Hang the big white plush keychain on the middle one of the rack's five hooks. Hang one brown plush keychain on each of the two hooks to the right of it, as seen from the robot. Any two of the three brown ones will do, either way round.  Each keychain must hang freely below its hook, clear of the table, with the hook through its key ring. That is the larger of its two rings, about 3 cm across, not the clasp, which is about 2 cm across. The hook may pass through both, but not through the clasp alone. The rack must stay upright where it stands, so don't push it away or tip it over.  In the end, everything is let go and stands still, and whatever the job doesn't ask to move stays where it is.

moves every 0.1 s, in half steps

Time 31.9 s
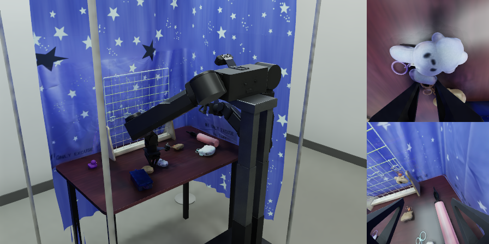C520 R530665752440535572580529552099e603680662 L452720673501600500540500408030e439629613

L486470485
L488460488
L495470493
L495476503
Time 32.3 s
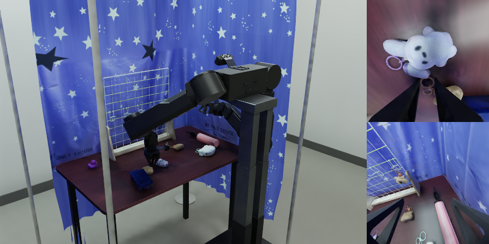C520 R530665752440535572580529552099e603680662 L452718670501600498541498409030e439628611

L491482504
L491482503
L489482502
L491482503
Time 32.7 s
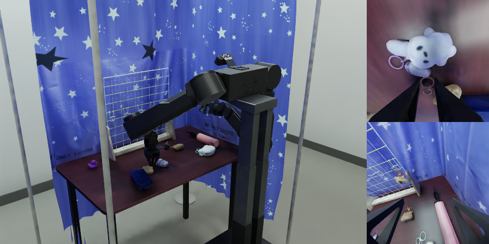C520 R530665752440535572580529552099e603680662 L452717670501600499541499409030e438628611

L492488501
L496494499
hold
L504498503e500502498
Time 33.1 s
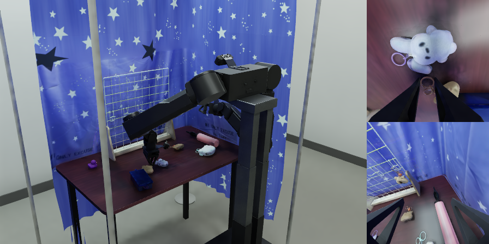C520 R530665752440535572580529552099e603680662 L451716670500600499541499409030e438627610

L514498511505500497500e503510494
L531496522511500494500e510522490
L550496529516500493500e515536484
L568500530516500489500e524552480
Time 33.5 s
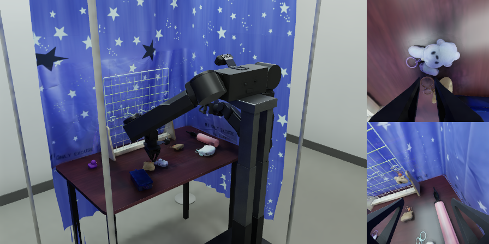C520 R530665752440535572580529552099e603680662 L454713676503600509543507410030e439630607

L577496536521500485500e531562477
L579484549527498485500e537568476
L580474553529496485500e545574474
L571468547531490485500e552578469
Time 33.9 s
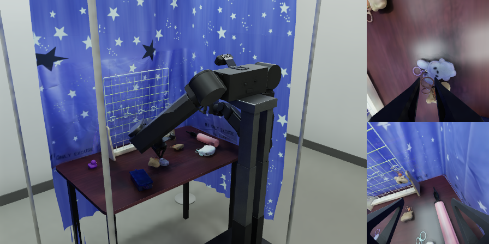C520 R530665752440535572580529552099e603680662 L463708683508596526548519415030e445642600

L554464538531484487500e558576460
L534462524530480489500e563574454
L518460515530478491500e568572451
L504460501528474493500e572568448
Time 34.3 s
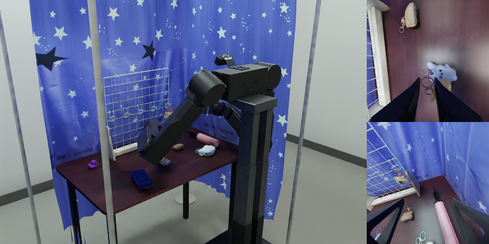C520 R530665752440535572580529552099e603680662 L464700686506588546562533429030e456654590

L488464486523470496500e577562445
L479472472521468498500e577554445
L471478460518466499500e577548445
L468484450512468500500e576540449
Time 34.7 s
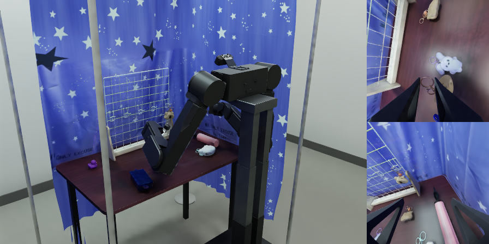C520 R530665752440535572580529552099e603680662 L455693679492582557575542450030e469663578

L469488446510468502500e571534454
L473490448508472501500e564528461
L483498450504478501500e557522467
L488502463504482501500e545516478
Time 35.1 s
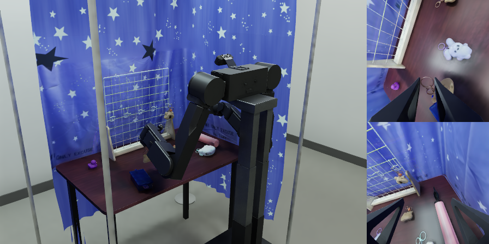C520 R530665752440535572580529552099e603680662 L447690668479579558582547466030e478667571

L502506478502490498500e533512488
L514510492e523510496
L516508503
L518510503
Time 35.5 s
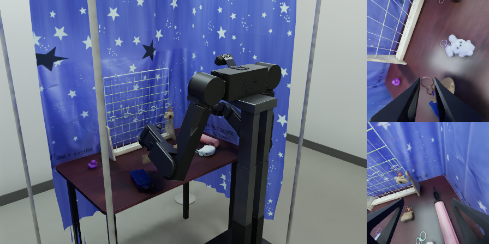C520 R530665752440535572580529552099e603680662 L445690666476578557582548469030e480667569

L518510503
L518512503
L516512503
L512510502
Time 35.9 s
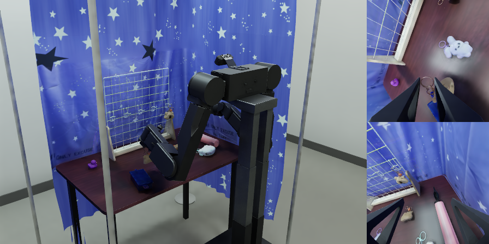C520 R530665752440535572580529552099e603680662 L447690667477578558583547469030e481668569

L506506499
L504504501
L502504500
hold
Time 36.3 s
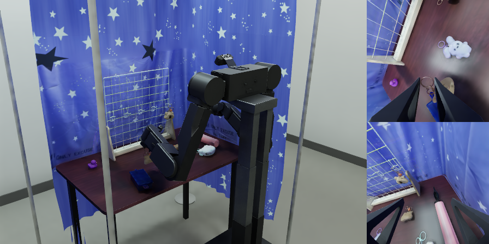C520 R530665752440535572580529552099e603680662 L447691667478579558583546469030e482668569

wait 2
L501500504e500500502
L501496518504498499500e496502509
L501492539508496499500e490502523
L506490556509494497500e483502536
L509484577511492498500e477502551
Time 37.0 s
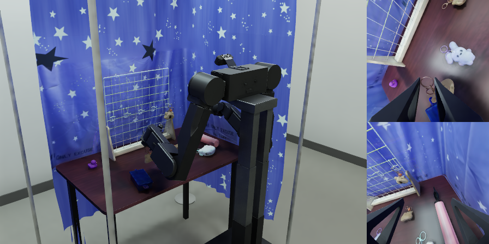C520 R530665752440535572580529552099e603680662 L447690673475576559585547476030e481669573

L506472592514490499500e473502562
L511470599517492497500e472500568
L514470604517490497500e469496574
L515466608515488497500e465490581
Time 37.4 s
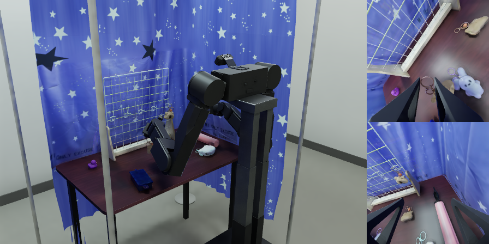C520 R530665752440535572580529552099e603680662 L448684691469569565588547492030e476669585

L521462611514488499500e464486587
L523456610516488499500e466482589
L528456605514488501500e468476590
L527456596514488502500e470472590
